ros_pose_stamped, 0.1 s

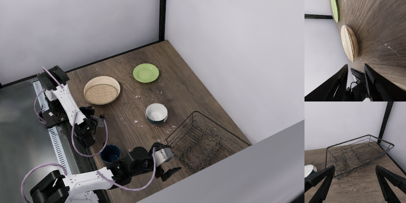R 344 -301 196, 96 -5 -28, -8 -99 -10, 88. L 143 159 74, 50 70 -50, -36 -36 -86, 35. Camera 38 -725 1232, 28 55 -79, 89 -45 0
right_pose: {position: {x: 0.3445, y: -0.3007, z: 0.1960}, orientation: {x: -0.797, y: 0.064, z: -0.601, w: 0.015}}
right_gripper: {position: 0.0884}
left_pose: {position: {x: 0.1432, y: 0.1594, z: 0.0735}, orientation: {x: -0.814, y: 0.297, z: -0.132, w: 0.481}}
left_gripper: {position: 0.0354}

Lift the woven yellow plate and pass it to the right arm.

right_pose: {position: {x: 0.3445, y: -0.3007, z: 0.1962}, orientation: {x: -0.797, y: 0.064, z: -0.601, w: 0.015}}
left_pose: {position: {x: 0.1572, y: 0.1761, z: 0.0647}, orientation: {x: -0.800, y: 0.279, z: -0.173, w: 0.502}}
